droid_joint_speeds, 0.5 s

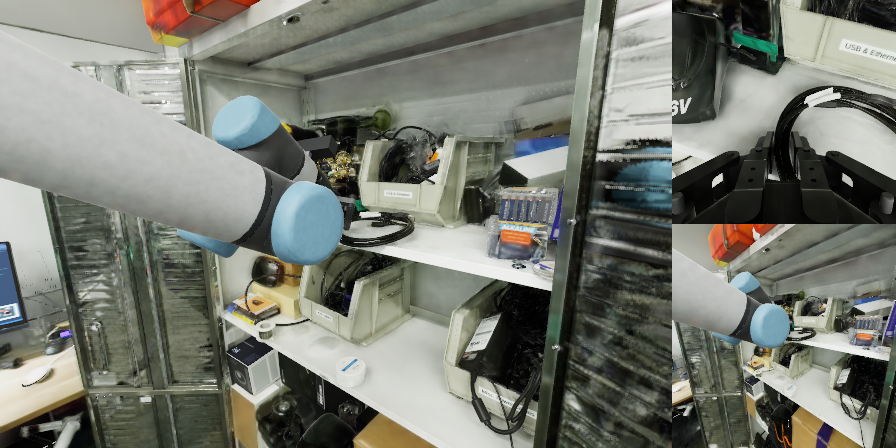R joints -188 -71 99 -169 -79 -16, 755 77 340, 80 9 -60, 19 -98 10, 15. Camera 254 -301 473, 77 60 -21, 60 -80 -3

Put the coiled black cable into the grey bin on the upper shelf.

[-0.03, -0.09, -0.07, 0.06, 0.07, 0.27, 1.00]
